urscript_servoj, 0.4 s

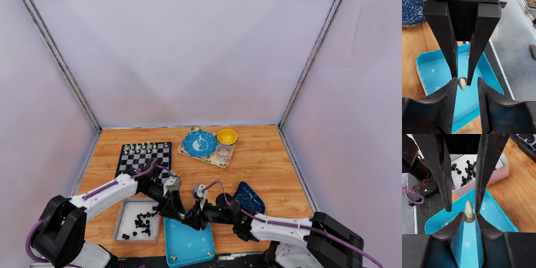R joints 55 72 22 33 -21 16, 143 24 132, 21 94 -27, 88 -31 -36, 17. L joints -31 88 55 -43 73 52, 150 37 158, -43 -86 -28, -87 30 39, 30. Camera -108 -16 886, 67 -4 -74, -4 -100 1
servoj([0.9636, 1.2609, 0.3858, 0.5806, -0.3642, 0.2794]) # right
rq_move(205) # right
servoj([-0.5389, 1.5333, 0.9601, -0.7476, 1.2666, 0.9000]) # left
rq_move(167) # left

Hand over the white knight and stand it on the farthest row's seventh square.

rq_move(221) # right
servoj([-0.5391, 1.5282, 0.9522, -0.7011, 1.2474, 0.8821]) # left
rq_move(166) # left
